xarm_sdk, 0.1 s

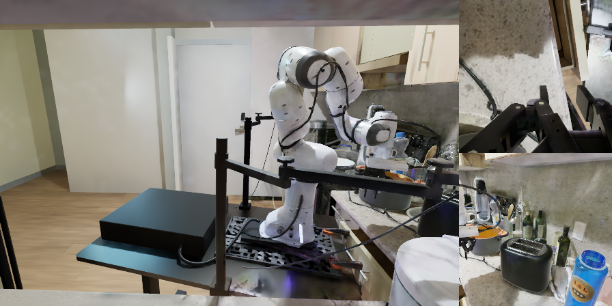R 291 141 277, -4 0 -100, -100 3 4, 35. Camera -57 -921 687, -23 94 -23, 97 24 0
arm.set_servo_cartesian([291.4, 140.8, 277.2, 177.4, -0.2, -91.6])
arm.set_gripper_position(341)

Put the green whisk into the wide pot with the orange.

arm.set_servo_cartesian([328.0, 186.5, 320.3, 183.3, -1.3, -114.1])
arm.set_gripper_position(377)
